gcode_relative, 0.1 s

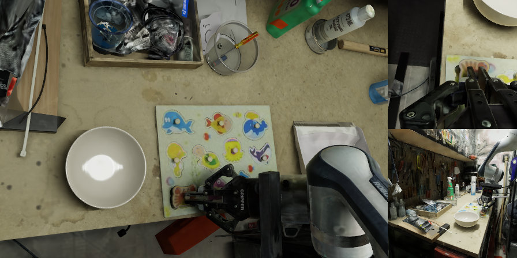R 410 -158 40, 6 71 -71, 99 4 12, 11. Camera 444 203 715, 13 -48 -87, -6 -88 48

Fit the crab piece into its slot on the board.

G91 G1 X0.0 Y0.1 Z-1.6 A0.0 B0.0 C0.0 S0.2
